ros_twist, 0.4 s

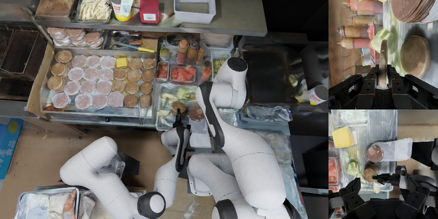R 326 -272 458, 0 1 -100, -100 0 0, 85. L 377 -134 102, 95 -2 -30, -30 0 -95, 16. Camera -40 -33 1313, 33 0 -94, 5 -100 2

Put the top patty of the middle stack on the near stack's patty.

right_twist: {linear: {x: 0.000, y: 0.000, z: 0.000}, angular: {x: 0.00, y: 0.00, z: 0.00}}
right_gripper: {position: 0.085}
left_twist: {linear: {x: 0.002, y: -0.001, z: -0.055}, angular: {x: 0.01, y: -0.01, z: -0.02}}
left_gripper: {position: 0.018}
